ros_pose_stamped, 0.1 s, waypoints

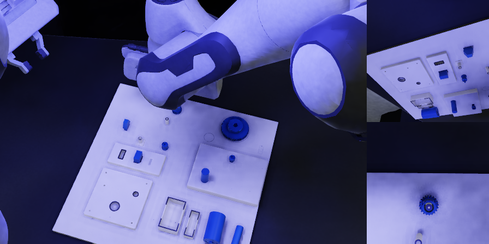R 490 67 103, -1 0 -100, -24 -97 1, 30. L 454 323 241, -40 -59 -71, 83 -56 0, 28. Camera -126 13 958, 54 3 -84, 5 -100 0
right_pose: {position: {x: 0.4896, y: 0.0671, z: 0.1030}, orientation: {x: 0.993, y: -0.120, z: -0.004, w: 0.002}}
right_gripper: {position: 0.0304}
left_pose: {position: {x: 0.4541, y: 0.3228, z: 0.2409}, orientation: {x: 0.815, y: 0.434, z: -0.339, w: 0.179}}
left_gripper: {position: 0.0281}

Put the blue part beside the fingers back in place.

right_pose: {position: {x: 0.5022, y: 0.0642, z: 0.0753}, orientation: {x: 0.993, y: -0.119, z: -0.006, w: 0.002}}
right_gripper: {position: 0.0329}
left_pose: {position: {x: 0.4541, y: 0.3228, z: 0.2409}, orientation: {x: 0.816, y: 0.434, z: -0.338, w: 0.179}}
left_gripper: {position: 0.0298}
